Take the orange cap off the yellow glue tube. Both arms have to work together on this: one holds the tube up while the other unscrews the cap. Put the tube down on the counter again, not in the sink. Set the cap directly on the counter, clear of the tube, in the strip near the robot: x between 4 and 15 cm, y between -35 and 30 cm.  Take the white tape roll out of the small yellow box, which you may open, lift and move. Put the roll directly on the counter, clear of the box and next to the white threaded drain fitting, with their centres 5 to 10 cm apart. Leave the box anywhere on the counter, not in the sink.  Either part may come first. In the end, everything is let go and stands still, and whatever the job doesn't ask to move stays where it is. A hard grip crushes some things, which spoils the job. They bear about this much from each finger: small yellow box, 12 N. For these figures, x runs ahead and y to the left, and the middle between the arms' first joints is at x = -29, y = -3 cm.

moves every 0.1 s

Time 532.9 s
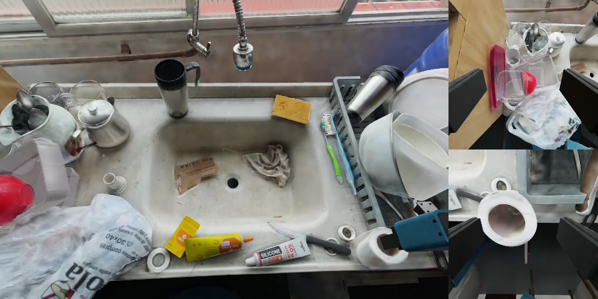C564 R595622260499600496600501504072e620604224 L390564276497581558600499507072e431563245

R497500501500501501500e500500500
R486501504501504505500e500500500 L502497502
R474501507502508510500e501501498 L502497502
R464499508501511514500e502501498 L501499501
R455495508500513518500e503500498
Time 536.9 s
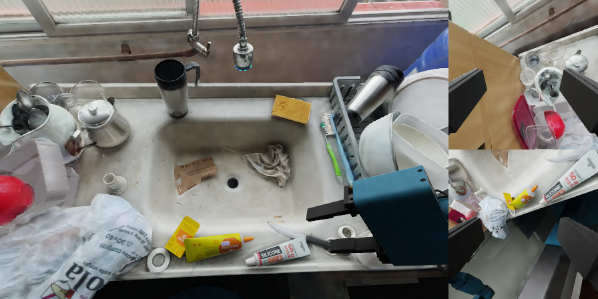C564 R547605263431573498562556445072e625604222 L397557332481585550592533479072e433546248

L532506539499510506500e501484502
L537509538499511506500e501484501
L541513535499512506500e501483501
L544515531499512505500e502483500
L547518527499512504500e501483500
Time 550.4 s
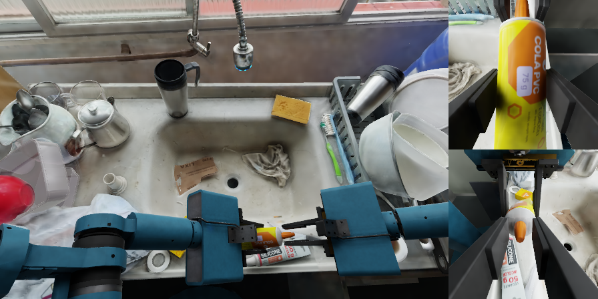C564 R536621263416554497496500600019e599622204 L526629262577564503504499400040e418525253

R500500500500500500486
R500500501500500500489
R500500500500500500491
R500500500500500500492
R500500500500500500495
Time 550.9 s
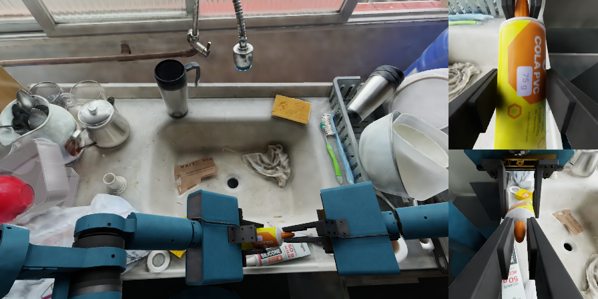C564 R536621263416554497496500600011e600622204 L526630262577564503504499400040e418525253

R500500500500500500495
R500500500519488500490
R501500500538476500490
R501500500542474500490
R501500500542474500490
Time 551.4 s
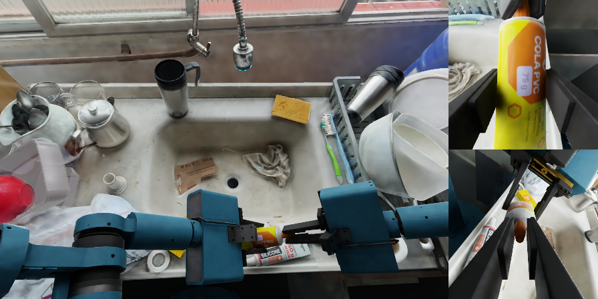C564 R536620263415553497465449579011e603622204 L526629263577564503505499400040e418525253

R502500500542473500490
R502500500542473500490
R501500500542474500490
R501500500543474500490
R501500500543474500490
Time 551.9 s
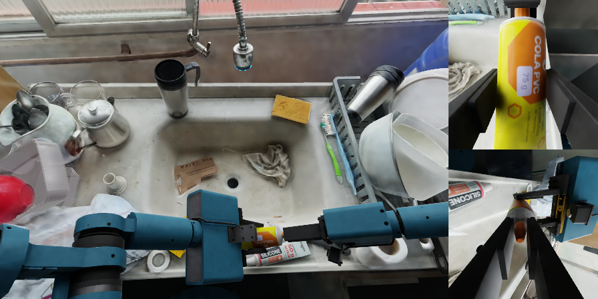C564 R537620263415553497447415492011e609621204 L526629263577564503505499400040e418525253

R502500500542474500490
R502500500542474499490
R501500500542474499490
R501500500542474500490
R501500500542473500490
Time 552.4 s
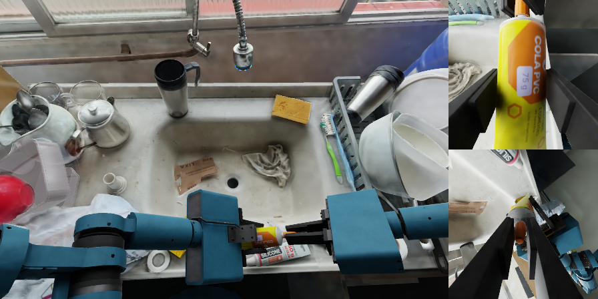C564 R537620263415553497476457413011e613620204 L526629263577564503504499400040e418525253

R502500500542474500490
R501499500542474500490
R501500500523486500490
R501501500504497500490
hold
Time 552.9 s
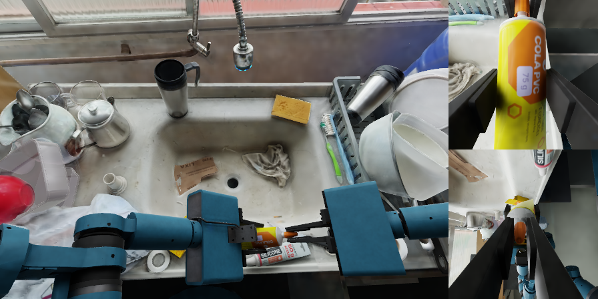C564 R538620263415553497504500400011e616619204 L526629263577564503504499400040e418525253

hold
hold
hold
R505496500500500500508 L495503500500500499508
R510493500 L490506500
R509495501 L491505501
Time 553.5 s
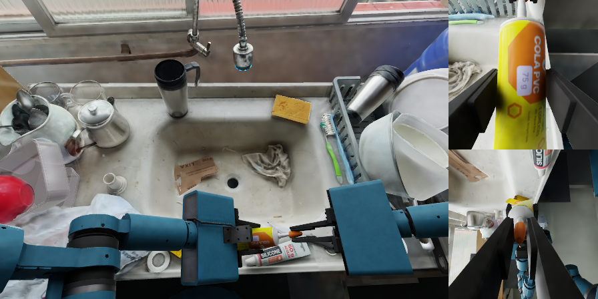C564 R540619263415553497504500400012e618618205 L524630263578563503504499400041e417525253

R509501499500500495500 L494506501500499503500
R512504497500500490500 L494508500500499505500
R509503498500500493500 L496505500501500504500
R508505498500500492500 L498504500500499503500
R509509496500500488500 L497506500500499504500e508495497
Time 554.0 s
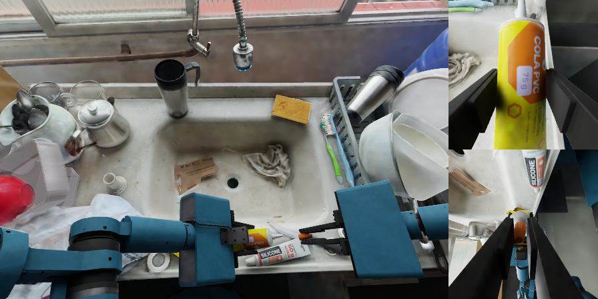C564 R545621262424565497504499400012e621616207 L522634262573568504506499400041e421522252

R508508496501500489500 L496506500500499505500
R508508496501500489500 L497506500499499506500
R510509496500500487500 L498506500500498507500
R509508497500500489500 L499505500500498506500
R508508497500500489500 L499506500500499506500e513494494
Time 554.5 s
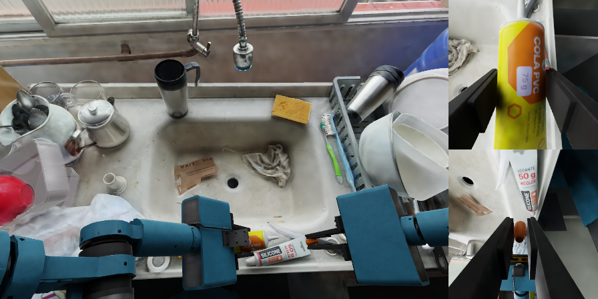C564 R550625260440580498503500400012e622613212 L520637262565576505509498400041e429518249

R509509496500500488500 L499507501500499507500
R508508496500500489500 L499506500500499506500
R509508496500500489500 L499505500500498506500
R510509496500499488500 L498507500499498507500
R508508497500499489500 L499506500500499506500
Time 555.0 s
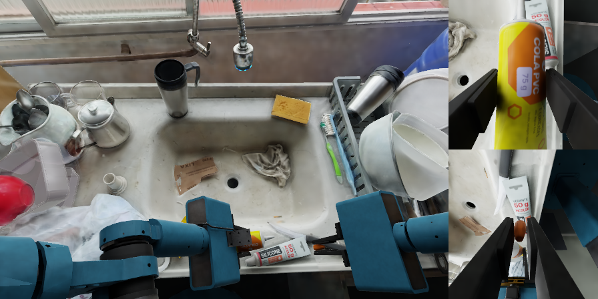C564 R555630258459591498504499400012e621610216 L519641262555584505513498401041e436516246

R508508497501500489500 L499506500500499506500
R509509496501500488500 L498508500500499507500
R508508496500500489500 L499507500500498506500
R508508496500500489500e488500506 L499507499500498506500
R509508496500500488500e487501505 L498508500500499507500
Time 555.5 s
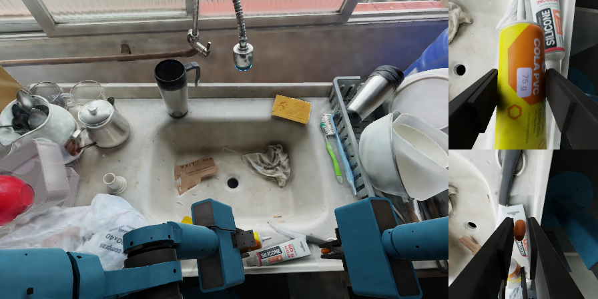C564 R561635256480598499503500400012e618609219 L518645262544590506517499401041e442516243

R507508496500500489500 L498508501500499506500
R503504498500500494500 L500505500500500503500
R502505498500500496500 L500504499500500502500
R504507498500500495500 L499504499
R504508498500500495500 L499504499500500501500
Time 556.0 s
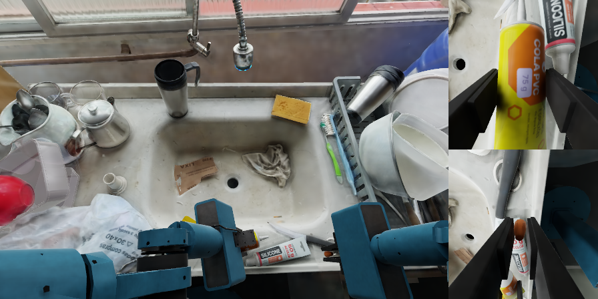C564 R563638256491600500504501400012e616608220 L517647262539592507518500402041e442519243

R504507498500500495500 L499504500500500502500
R504506498500500495500 L499504500
R503506499500500496500e492504498 L500504500
R503505499499500496500e492504497 L500503500499500501500
R500503498 L500502500e493508505
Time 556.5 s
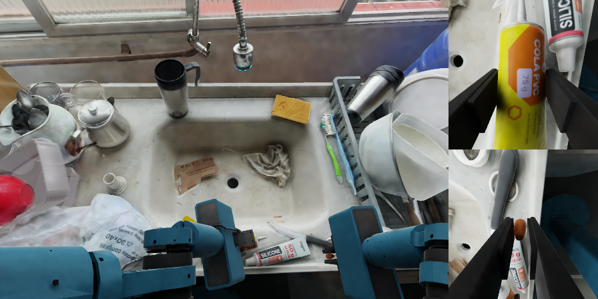C564 R565641254499600500503500400012e613610220 L517649262536593506518499402041e442522244

R500503500 L501502500
R500504500 L499503500500500501500
R500505499 L499502500
R500504500 L500502500e493508505
R500503500 L500502500e490510506
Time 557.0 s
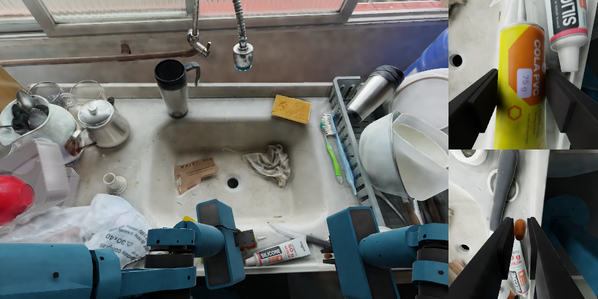C564 R565643255500600500503500400012e613610219 L517650262536593506518499402041e440524245

R501503500e496504495 L500502499500500501500
R501503500e496505495 L500502499
R499503499 L500502500e492509505
R500503499 Le488512507
R500502500 L500501499
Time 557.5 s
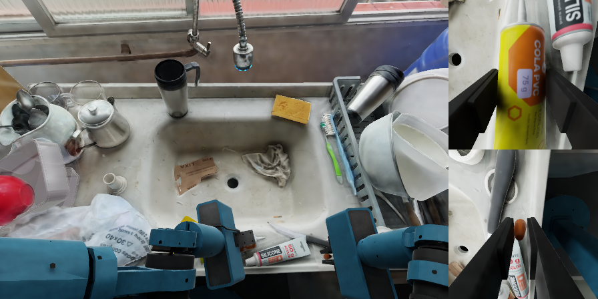C564 R565644255500600500503500400012e613611217 L516651262535594506518500402041e436528247

R500502500 L500502499
R500503500
R500503500 L500502500e490513505
R500502500 L500502500500500501500e488516506
R500502500e495504496
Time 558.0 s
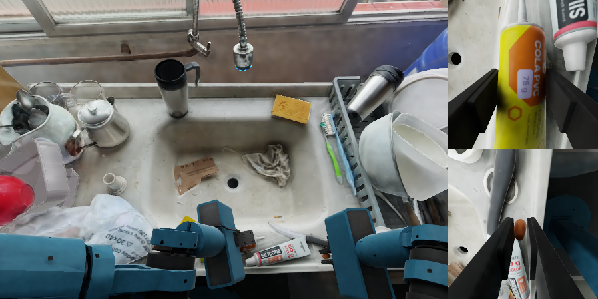C564 R565645255500600500504500400012e613612217 L516652262534594506518500402041e433532248

R500502500e495504496 L500501500
R499502499 L499501500
Le493510503
Le493510503
hold
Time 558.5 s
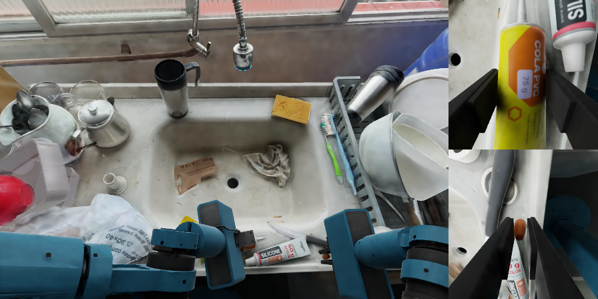C564 R565646254500600500504500400012e612613216 L516652262534594506518500402041e432534249

hold
hold
R497505502 L500501500500500501514
R494510505 L500500500500500501509
R494509504
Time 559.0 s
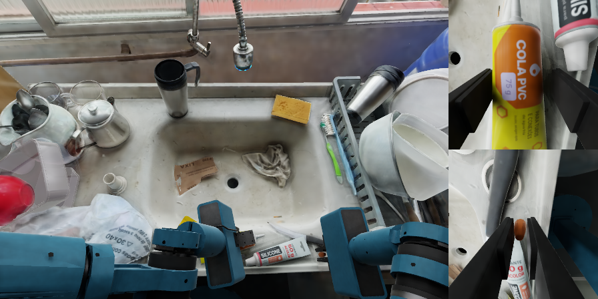C564 R564648256500600500503500400012e611613216 L516652262533594506518500402051e431535249

R497509501 Le491512503
R499511500 Le489515504
R500508500 L500495499
R501505500 L500488500
R500503499 L500491502
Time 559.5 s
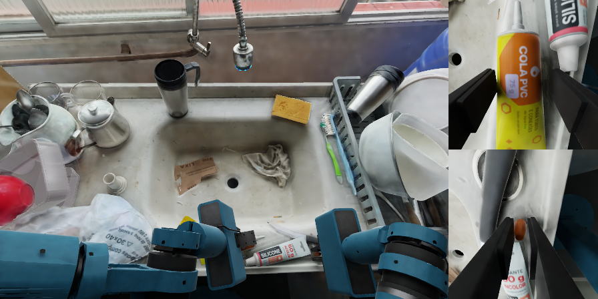C564 R563652256500600500503500400012e612614214 L517650262533594506518500402050e429536250

R500502499 L500491501e489507503
R500502500 L499488501e487506504
L500492501
R500501500500500500514e496503497 L500491502
R500500500500500500507e495503497 L499488502
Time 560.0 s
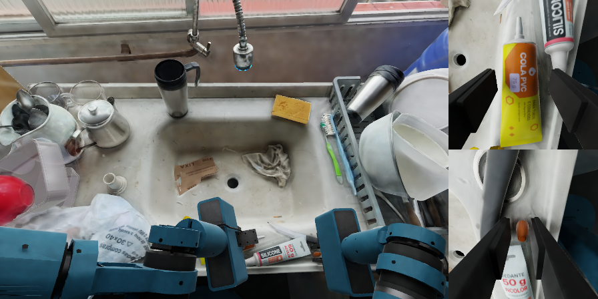C564 R563653257500600501503501400020e611614214 L517645262533594506518500402050e427536250

R499497499 L498487502501492500511e492498503
R500495499 L497488503501484500511e494497502
R500491500501500500509 L497489502501483500505
R500488501501500500509 L495489503501483500500
R500487501500500500516 L495489503501482500500
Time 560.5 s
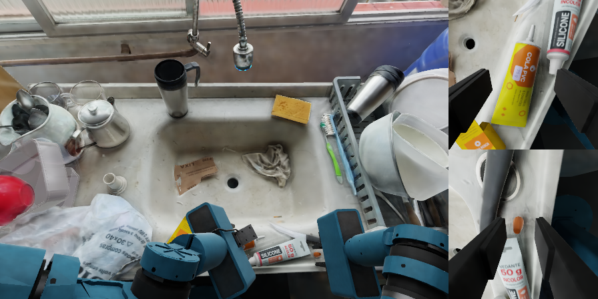C564 R563649255500600500504500400031e610614215 L515639262530594515547499412061e426531251

R500487501500500500512 L495488504501482500500
R500487501500500500505 L495488503501482500500e495506502
R500487501 L495488504501482500500e494510502
R499487501 L495489502501482499500
R499488500 L495488503501482499500
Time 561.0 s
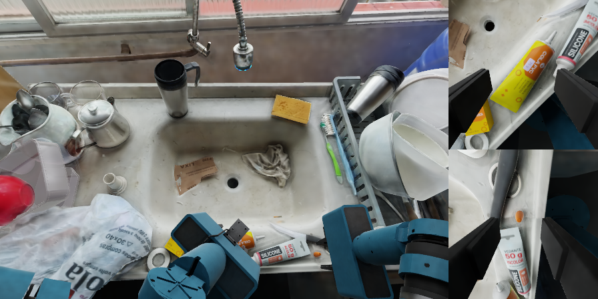C564 R563642255500600499504499400039e608612218 L511635262522594524574499433061e426530250

R500489500 L495488504501482500500
R500489501 L496487505501481500500
R500493501 L499491504501490499500e499508501
L501495504e495510502
L501498503
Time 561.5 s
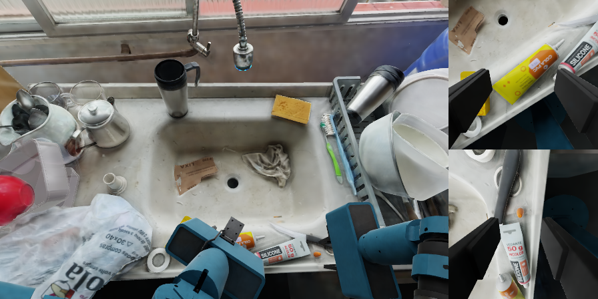C564 R563639256500600500504500400039e606611220 L509632262517594528585500448061e428530250

L501497504
L501497504
L501497504
L500498502
hold
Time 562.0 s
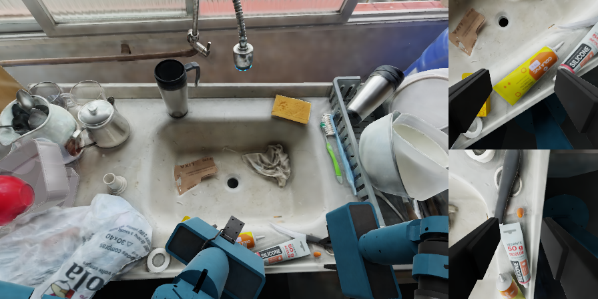C564 R563639256500600500504500400039e606611220 L509631263518594529585500448061e427530250

hold
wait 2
L497502503502500500500e500496500
L487508509505500499500e496485501
L471515511506501498500e491473502
L453520508503502500500e487466502
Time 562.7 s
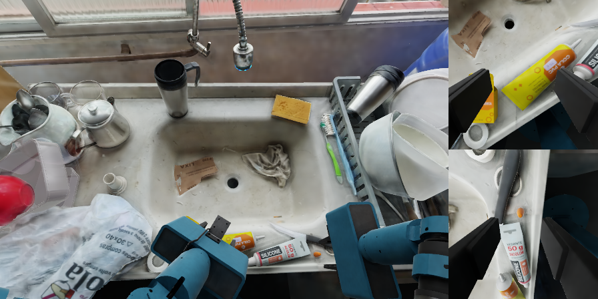C564 R563639256500600500504500400039e606611220 L502636265520592533585500448061e425524250

L441522500499502502500e486465501
L441518495496500503500e487469500
L457511494496499503500e492479499
L482503498e496491499
L496500500
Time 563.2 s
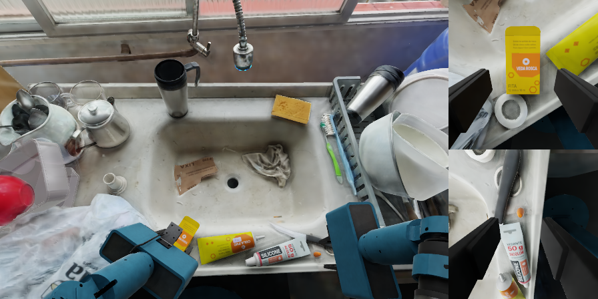C564 R563639256500600500504500400039e606611220 L482642262518594529585500448061e421513250

hold
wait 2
L500504500
L500508500
L500509500
L500508500e490517506
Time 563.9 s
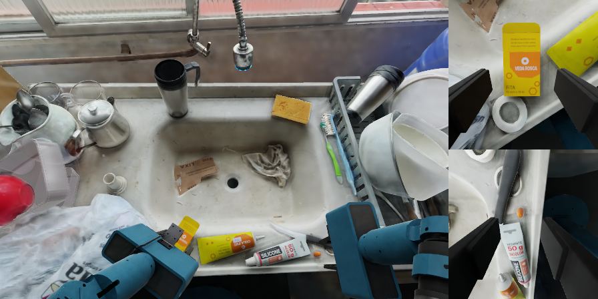C564 R563639256500600500504500400039e606611220 L482645262518594529585501447061e420516251

L500507500e488518506
L501507498
L500506500
L500505500
L500504500e492512503
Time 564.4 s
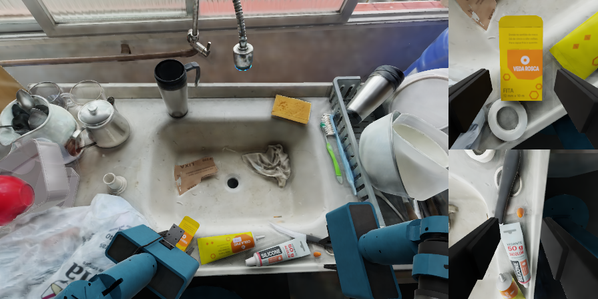C564 R563639256500600500504500400039e606611220 L482648262518594529585500447061e418522253

L499504500e490513504
L500505498
L500504499
L500503500
L500503500
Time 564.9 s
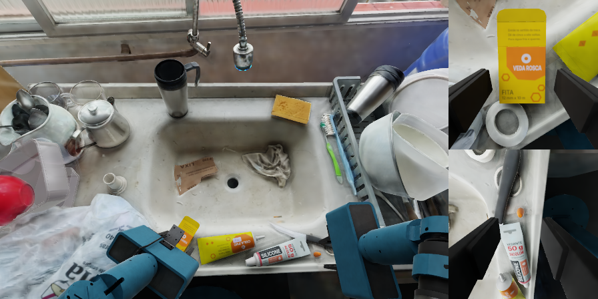C564 R563639256500600500504500400039e606611220 L482650262518594529585500447061e415526253

L500503500e492511502
L500503500e490512503
L500503499
L500503500
L500502500
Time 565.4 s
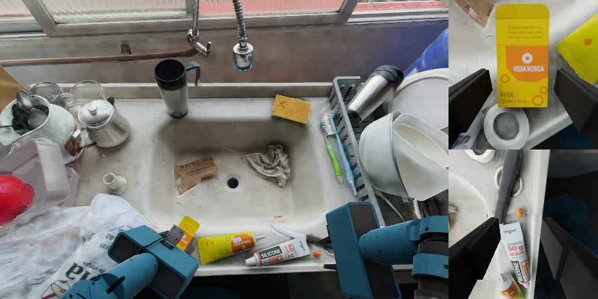C564 R563639256500600500504500400039e606611220 L482651262518594529585500448061e413530254

L500502500
L500502500e493509501
L500503500e492511502
L500503499
L500503499
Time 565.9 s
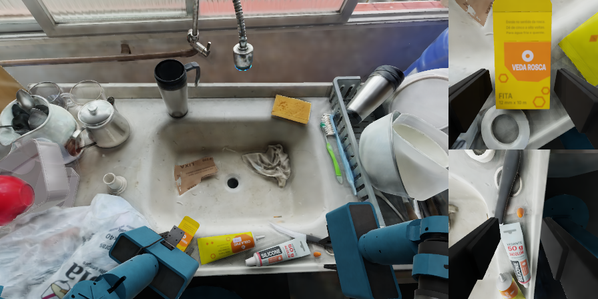C564 R563639256500600500504500400039e606611220 L482652262518594529585500448061e412533254

hold
hold
hold
hold
L500500500500500500480
L500500500500500500480
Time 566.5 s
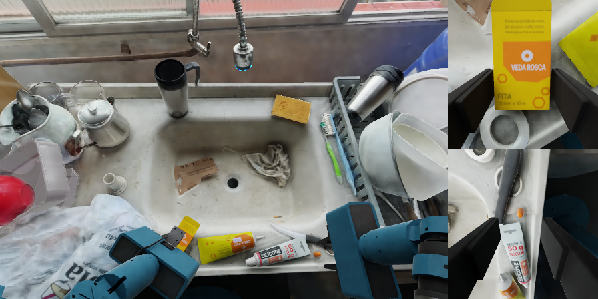C564 R563639256500600500504500400039e606611220 L482653262518594529585500448048e412533254

L500500500500500500490
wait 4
L500498500
L500495500
L500491499
L500487499e494494501
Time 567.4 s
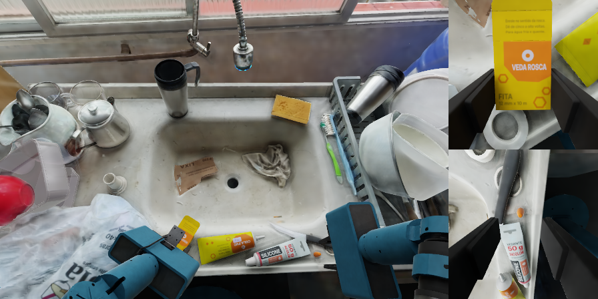C564 R563639256500600500504500400039e606611220 L482650262518594529585500447043e411532254

L500486498e493494501
L501489498
L500488499
L500486500
L501485500
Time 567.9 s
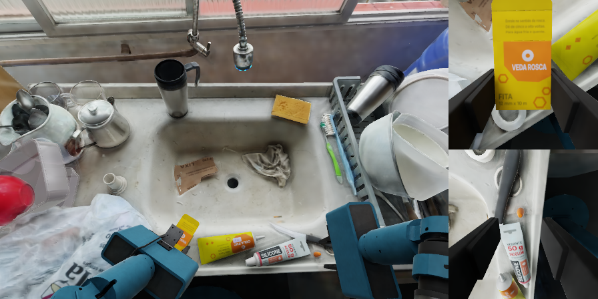C564 R563639256500600500504500400039e606611220 L482643261518594529585500448043e410527254

L500486500e493494500
L500486500e492495501
L501486500
L500491499
L500496500
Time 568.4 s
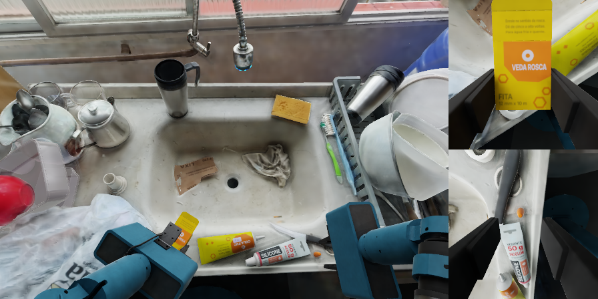C564 R563639256500600500504500400039e606611220 L482637261518594529585500447043e408524254

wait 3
L500500505500498499500e499501500
L499501517500491499500e499504501
L498502532501483499500e501508501
L496502544501475498500e502512501
L492503552501468496500e501515501
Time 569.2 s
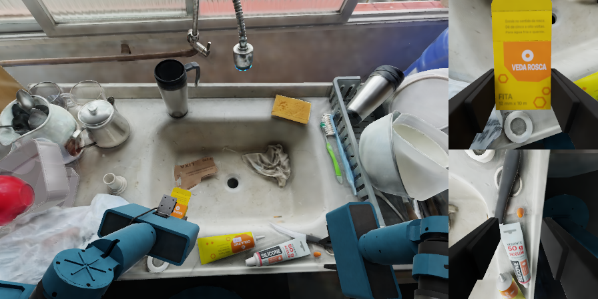C564 R563639256500600500504500400039e606611220 L479638277510593535597498476043e408527254

L487503556501463495500e502517501
L481504556500461495500e502518500
L476504552500459495500e503519500
L472505546499458495500e503519499
L470506537498459494500e502519499
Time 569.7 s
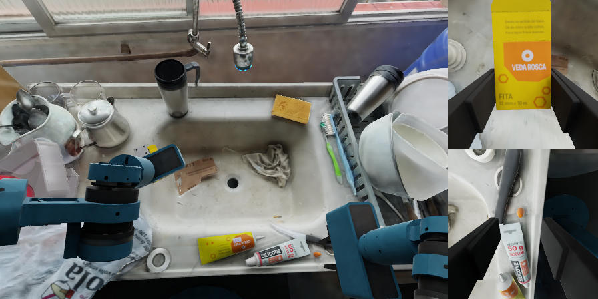C564 R563639256500600500504500400039e606611220 L466639304491593536586489550043e409536254

L471506529498462494500e501517499
L473507522498466495500e502515499
L477506515498472496500e502513499
L483505509498480497500e501510499
L490503504499488498500e501506499
